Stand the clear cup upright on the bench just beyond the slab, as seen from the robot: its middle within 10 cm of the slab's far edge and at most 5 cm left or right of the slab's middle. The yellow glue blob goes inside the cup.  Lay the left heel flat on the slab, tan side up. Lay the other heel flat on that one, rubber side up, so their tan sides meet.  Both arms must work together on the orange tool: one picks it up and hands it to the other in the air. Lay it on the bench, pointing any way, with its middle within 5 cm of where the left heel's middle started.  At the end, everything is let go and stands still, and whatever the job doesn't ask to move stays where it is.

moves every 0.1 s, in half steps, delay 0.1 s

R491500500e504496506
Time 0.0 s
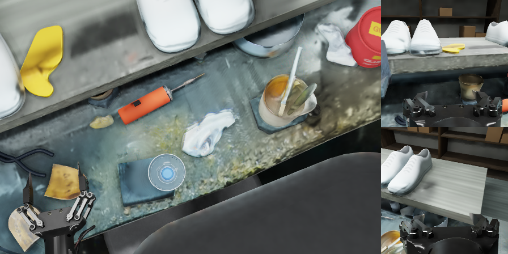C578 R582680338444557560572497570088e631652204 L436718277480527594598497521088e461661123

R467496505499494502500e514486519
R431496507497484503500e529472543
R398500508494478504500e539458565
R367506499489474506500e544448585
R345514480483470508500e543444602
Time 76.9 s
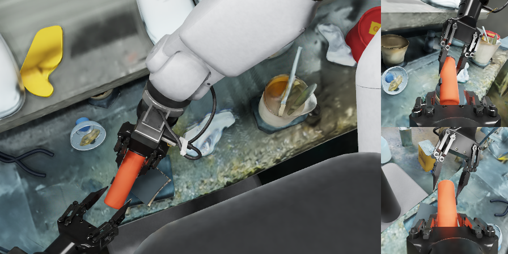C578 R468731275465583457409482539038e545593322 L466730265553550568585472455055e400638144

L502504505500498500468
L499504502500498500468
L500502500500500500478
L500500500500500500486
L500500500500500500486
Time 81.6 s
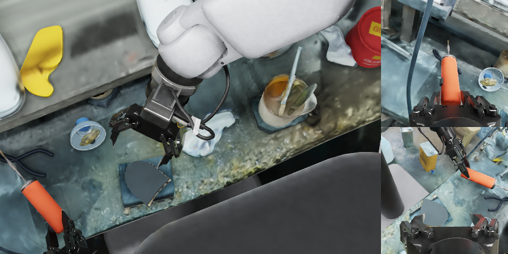C578 R473720280466584457409483539087e558588321 L431743252460556573567464565037e468653121

L493516460494466493490e579500515
L500510476495480496490e546498509
L502504490499492497490e518498504
hold
L503502497
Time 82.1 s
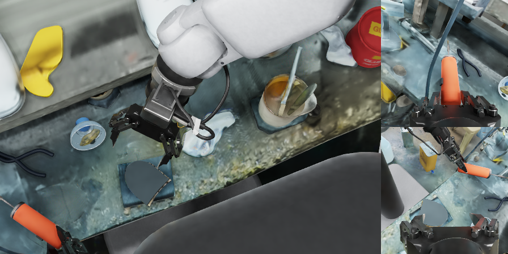C578 R473720280466584457409483539087e558588321 L430746246448560561550463578037e484653123

L502504496
L502504496
L502502496
L501502498
hold
hold
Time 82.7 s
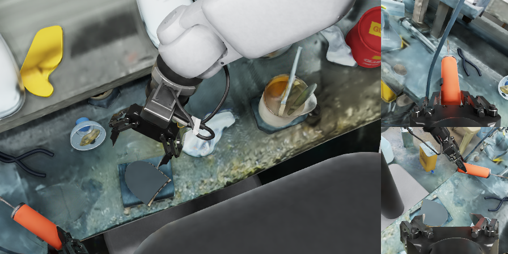C578 R473720280466584457409483539087e558588321 L430746245448560561550463579037e483653123

hold
L500514500
L500528500
L500530500e445528496
L499526502e427526492
L504520506
L503514503
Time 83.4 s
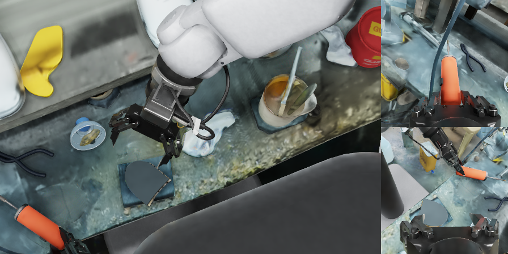C578 R473720280466584457409483539087e558588321 L430752245448560561550463579037e475657123

L500506500500500500516e466508498
L499500502500500500516e467504496
L503500503498502499513
L504502500
hold
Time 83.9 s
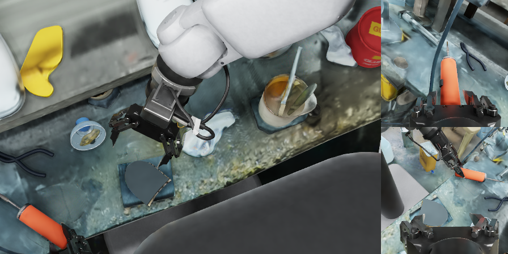C578 R473720280466584457409483539087e558588321 L430753246448560561550464578051e470658123

hold
hold
L505494493
L509484489
L510464487e473466488
L509450489e465458485
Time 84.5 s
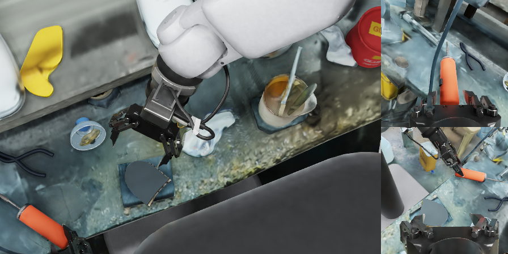C578 R473720280466584457409483539087e558588321 L431751244448561561550464579051e470656122

L510442493500502500536
L508442492500500500536
L504466495500500500525
L503488497500500500508
hold
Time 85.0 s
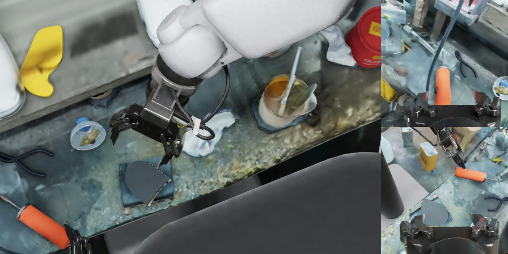C578 R473720280466584457409483539087e558588321 L432740243448560561550464579086e466647119

hold
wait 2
R502506501503496499500e497504503
R507522503510490498500e489512506
R509542510519482495500e477522512
R504556515529474493500e467532516
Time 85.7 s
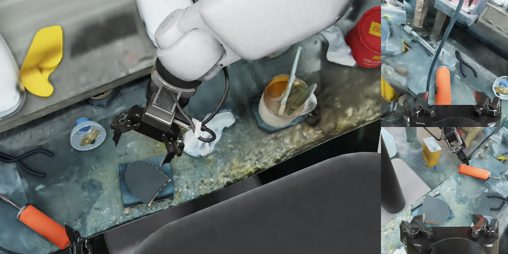C578 R474722281468585459408482535087e558589321 L433739242448560561550464579086e466646119

R494560524535470496500e460542517
R476556529539470502500e455546518
R457548534541470505500e454552515
R437536529541472511500e454556515
R421522526538476517500e458554512
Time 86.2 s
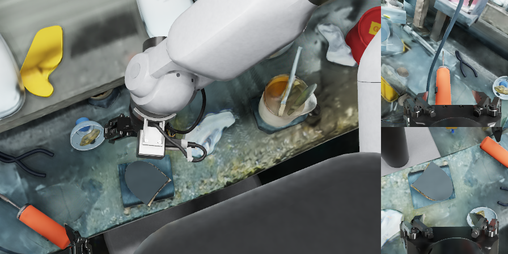C578 R469737290476596487403476499087e547601325 L433739242448560561550464579086e466646119

R417508516533480519500e461550509
R418496508526484520500e467544505
R436492502519490517500e475534502
R461494500511496509500e484522502
R484498497e491510500
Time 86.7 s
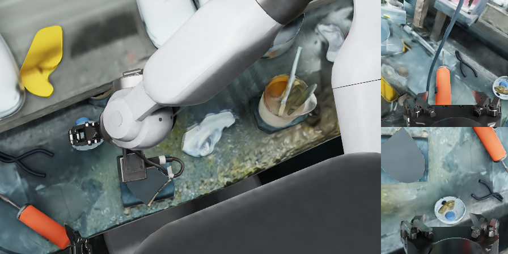C578 R450738294462592508409464477087e539612327 L433739242448560561550464579086e466646119

R494500499
hold
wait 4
R496512500
R491522500
R490528502
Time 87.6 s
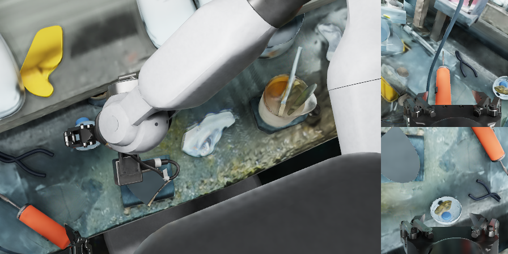C578 R448739294461592508410464477087e537614327 L433739242448560561550464579086e466646119

R489526504e506546507
R489526504e511554509
R490526502
R490522502
R492520503
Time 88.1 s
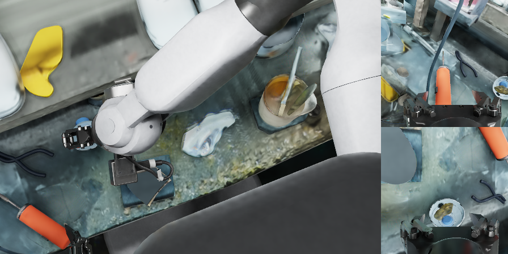C578 R445745294461592509410464477087e537624328 L433739242448560561550464579086e466646119

R495518502e511538505
R494520504e514544504
R491522500
R492520503
R493516501
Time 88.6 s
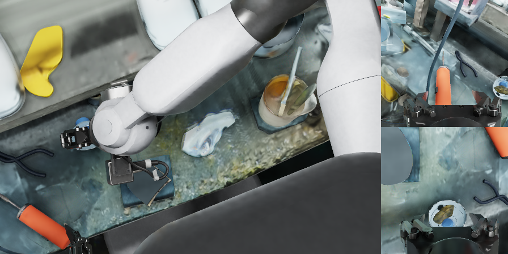C578 R443750295461592509410464477087e537631329 L433739242448560561550464579086e466646119

R499510502500498500477e506516501
R502504501500498500477e508512501
R502500501500502500484
R500500500500500500492
R501500498500500500492
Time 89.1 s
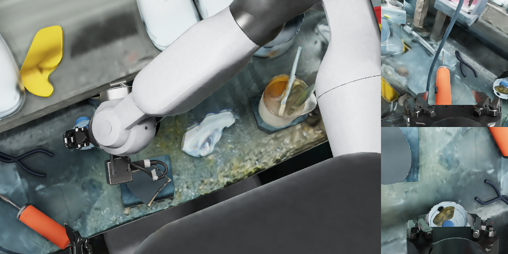C578 R443752295461592509410464476073e537633329 L433739242448560561550464579086e466646119

R500500500500500500492
R500496500
R501492498
R500482500
R499474502
R498470504e518496504
R499470502e520498504
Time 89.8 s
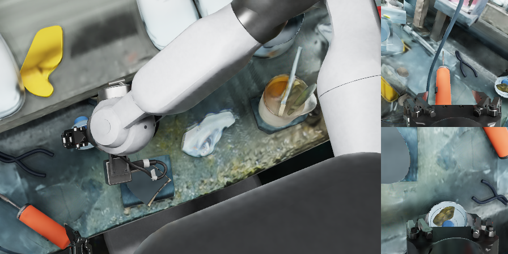C578 R443748295461592509410464476073e538631329 L433739242448560561550464579086e466646119

R501470498
R501470498
R499468502
R499478502
R499490502e510504502
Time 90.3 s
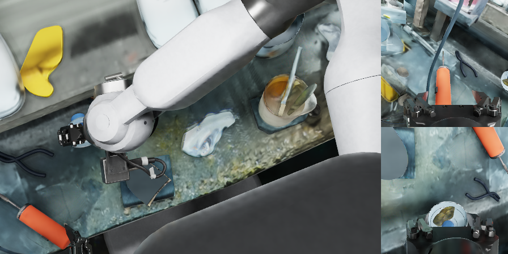C578 R443742295461592509410464476073e541629329 L433739242448560561550464579086e466646119

Re510508502
hold
hold
hold
R502500496497500501490e506502501
R506504485490504502490e513506501
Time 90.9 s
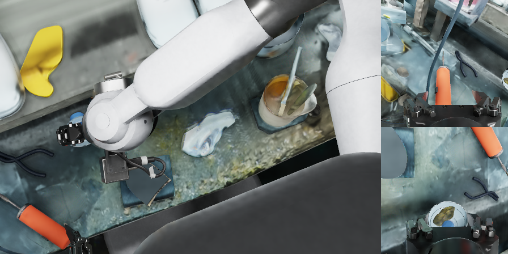C578 R443741295461592509410464476073e542630330 L433739242448560561550464579086e466646119

R511508470481508503490e518510504
R515512456472512503490e525512502
R516510448465516504490e531516503
R517506442461520505490e540520504
R513500440456526507490e545522502
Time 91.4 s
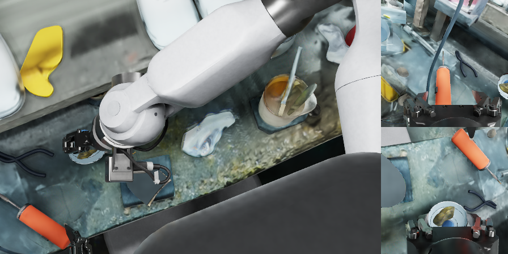C578 R445742285458590491410457496073e548633330 L433739242448560561550464579086e466646119

R508492442452532510490e550522500
R504484456449538511490e555522498
R501478468449542511490e558524497
R497478488452548510490e559524495
R497478503453554508490e558524493
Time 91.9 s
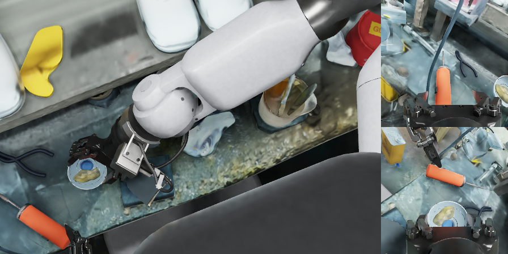C578 R445738274444578471419457540073e561638330 L433739242448560561550464579086e466646119

R499482523456556507490e559522491
R505490539461558505490e558518488
R514500554464558502490e554516486
R525508559468556499490e552516486
R531518564471554496490e548514484
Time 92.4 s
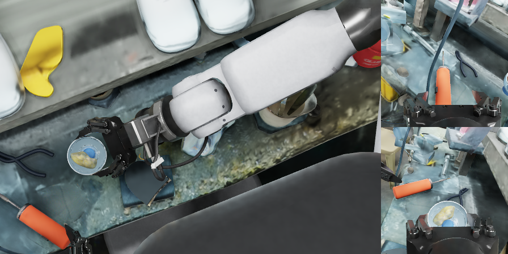C578 R446734284424562482463481591073e577643327 L433739242448560561550464579086e466646119

R537522555476548494490e541512485
R539526550481542494490e536508487
R537524540484534493490e529506489
R531522529488524493490e521504492
R520512515495514498490e513502495
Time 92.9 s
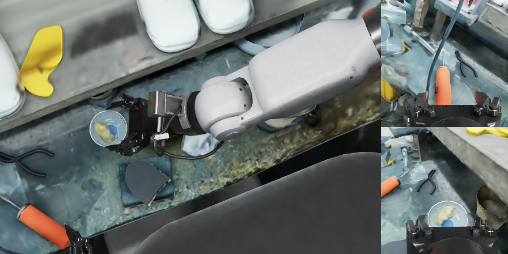C578 R454739297423564499499500600073e586645324 L433739242448560561550464579086e466646119

R507504503e505502498
R503504497
hold
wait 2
R501514498
R501526498
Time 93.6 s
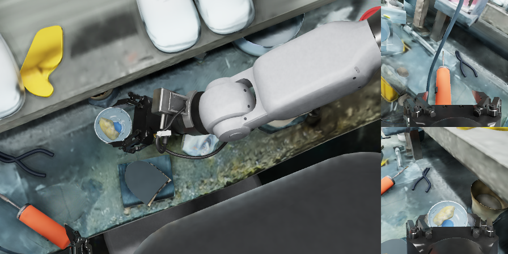C578 R456740299424565502505502600073e587645324 L433739242448560561550464579086e466646119

R502526501e468484514
R502524501e459474519
R499524506
R502522505
R501516503e468480512
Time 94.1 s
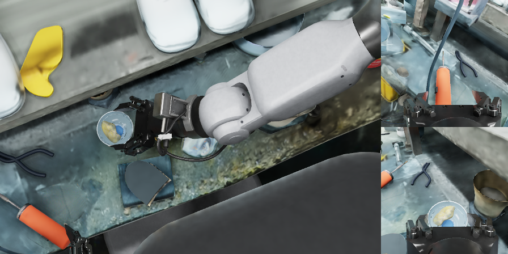C578 R456746299424565502505502600073e581644326 L433739242448560561550464579086e466646119

R500508500500500500516e468478512
R500502504503498499516
R501500507501500498513
R500500504
hold
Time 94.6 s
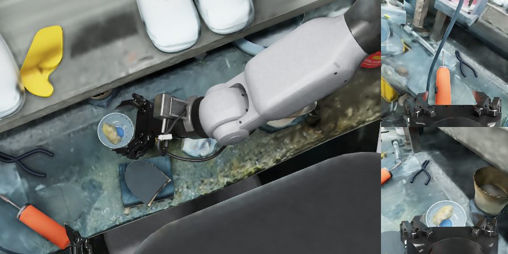C578 R456748299424565502505503600087e578641327 L433739242448560561550464579086e466646119

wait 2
R502490501
R504480500
R507472499
R508470497e490458507
R508470497e488452508
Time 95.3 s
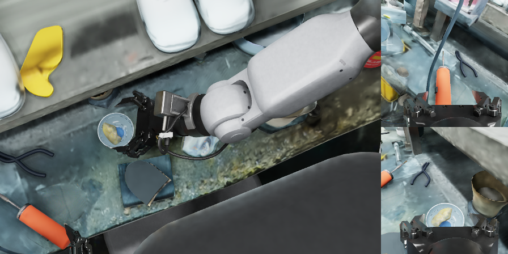C578 R457744300424565502505502600087e579638327 L433739242448560561550464579086e466646119

R508472497
R510474498
R510472498
R511472496
R508472497
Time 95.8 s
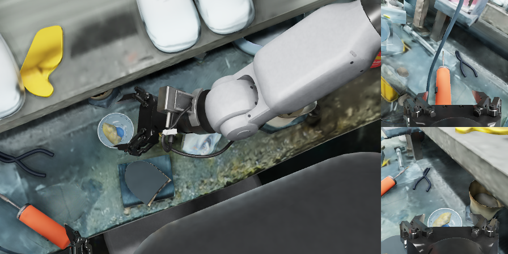C578 R459736299424565502505502600087e579630328 L433739242448560561550464579086e466646119

R505484498e503482499
R503494497e497490501
R502500496
hold
hold
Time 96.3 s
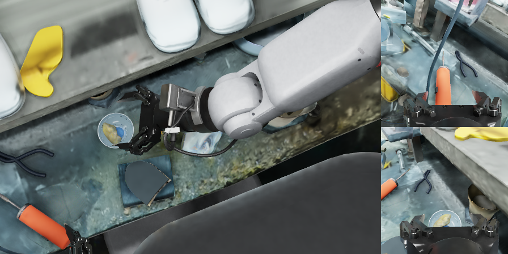C578 R460734299424565502505502600087e581627327 L433739242448560561550464579086e466646119

hold
hold
hold
hold
hold
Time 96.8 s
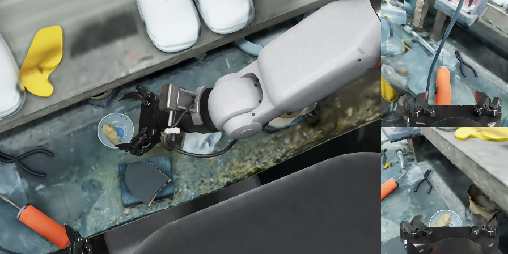C578 R460734299424565502505502600087e581627327 L433739242448560561550464579086e466646119

hold
hold
hold
hold
hold
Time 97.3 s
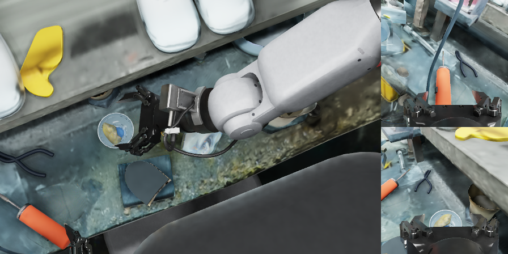C578 R460734299424565502505502600087e581627327 L433739242448560561550464579086e466646119

done
